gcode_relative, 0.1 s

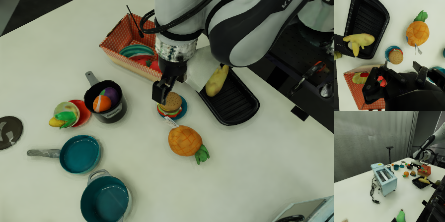R 560 -119 114, 5 1 -100, 96 26 5, 88. Camera 791 121 650, -30 -34 -89, -74 67 0

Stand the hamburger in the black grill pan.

G91 G1 X0.0 Y0.0 Z0.0 A0.0 B0.0 C0.0 S87.8
